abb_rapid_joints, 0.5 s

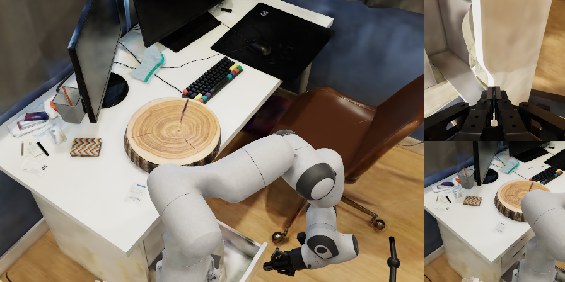R joints -51 78 -9 -98 35 119 -123, 193 -241 -238, -7 79 -61, -26 -61 -75, 1. Camera -575 -172 1304, 64 11 -76, 18 -98 0
MoveAbsJ [-51.5,77.5,-9.0,-98.2,35.2,119.4,-122.8], vmax, fine, tool0;
g_MoveTo 1.5;

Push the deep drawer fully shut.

MoveAbsJ [-53.9,80.2,-9.9,-93.8,38.7,114.8,-125.6], vmax, fine, tool0;
g_MoveTo 0.1;
